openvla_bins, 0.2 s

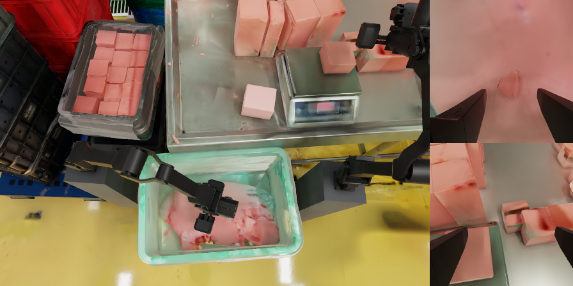R 475 -308 809, 6 -49 87, 100 9 -2, 86. L -13 252 1092, 9 37 93, -29 90 -33, 49. Camera 916, 1 -34 -94

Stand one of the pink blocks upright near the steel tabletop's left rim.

128 128 128 128 128 128 255 127 114 96 128 128 125 148
